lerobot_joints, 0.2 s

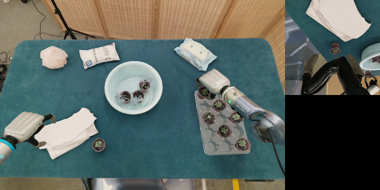R joints 55 -77 -3 -60 -81 35 11, 516 -300 92, -12 23 -97, 89 45 0, 51, tips -20 91 123, -36 133 143, -29 81 87, -42 78 75, -55 82 61. L joints 2 -58 -56 -105 127 3 -29, 359 327 177, -18 -49 -85, 94 -33 0, 70, tips 33 79 128, 49 139 137, 46 76 89, 53 76 66, 69 76 56. Camera 209 -26 859, 37 0 -93, -6 -100 -2
{"right_j1.pos": 54.6, "right_j2.pos": -76.8, "right_j3.pos": -3.1, "right_j4.pos": -59.6, "right_j5.pos": -81.0, "right_j6.pos": 35.5, "right_j7.pos": 11.0, "right_grip.pos": 50, "right_thumb_x.pos": -20.4, "right_thumb_y.pos": 90.9, "right_thumb_z.pos": 123.5, "right_index_x.pos": -36.3, "right_index_y.pos": 132.6, "right_index_z.pos": 143.5, "right_middle_x.pos": -29.2, "right_middle_y.pos": 80.5, "right_middle_z.pos": 87.2, "right_ring_x.pos": -41.8, "right_ring_y.pos": 77.7, "right_ring_z.pos": 74.6, "right_little_x.pos": -55.1, "right_little_y.pos": 81.8, "right_little_z.pos": 60.8, "left_j1.pos": 1.8, "left_j2.pos": -58.2, "left_j3.pos": -56.3, "left_j4.pos": -105.3, "left_j5.pos": 126.8, "left_j6.pos": 2.8, "left_j7.pos": -29.4, "left_grip.pos": 74, "left_thumb_x.pos": 33.1, "left_thumb_y.pos": 79.4, "left_thumb_z.pos": 127.6, "left_index_x.pos": 48.6, "left_index_y.pos": 138.9, "left_index_z.pos": 137.0, "left_middle_x.pos": 46.5, "left_middle_y.pos": 76.0, "left_middle_z.pos": 88.8, "left_ring_x.pos": 53.4, "left_ring_y.pos": 76.3, "left_ring_z.pos": 66.1, "left_little_x.pos": 68.5, "left_little_y.pos": 75.6, "left_little_z.pos": 55.9}

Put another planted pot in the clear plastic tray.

{"right_j1.pos": 54.3, "right_j2.pos": -77.8, "right_j3.pos": -3.5, "right_j4.pos": -57.1, "right_j5.pos": -82.0, "right_j6.pos": 35.8, "right_j7.pos": 13.4, "right_grip.pos": 38, "right_thumb_x.pos": -20.4, "right_thumb_y.pos": 90.8, "right_thumb_z.pos": 123.6, "right_index_x.pos": -36.3, "right_index_y.pos": 132.5, "right_index_z.pos": 143.5, "right_middle_x.pos": -29.2, "right_middle_y.pos": 80.5, "right_middle_z.pos": 87.2, "right_ring_x.pos": -41.8, "right_ring_y.pos": 77.7, "right_ring_z.pos": 74.6, "right_little_x.pos": -55.1, "right_little_y.pos": 81.8, "right_little_z.pos": 60.8, "left_j1.pos": 1.8, "left_j2.pos": -58.2, "left_j3.pos": -56.3, "left_j4.pos": -105.3, "left_j5.pos": 126.8, "left_j6.pos": 2.8, "left_j7.pos": -29.4, "left_grip.pos": 78, "left_thumb_x.pos": 33.0, "left_thumb_y.pos": 79.9, "left_thumb_z.pos": 127.3, "left_index_x.pos": 48.7, "left_index_y.pos": 138.0, "left_index_z.pos": 137.0, "left_middle_x.pos": 46.5, "left_middle_y.pos": 76.0, "left_middle_z.pos": 88.8, "left_ring_x.pos": 53.4, "left_ring_y.pos": 76.3, "left_ring_z.pos": 66.1, "left_little_x.pos": 68.5, "left_little_y.pos": 75.6, "left_little_z.pos": 55.9}
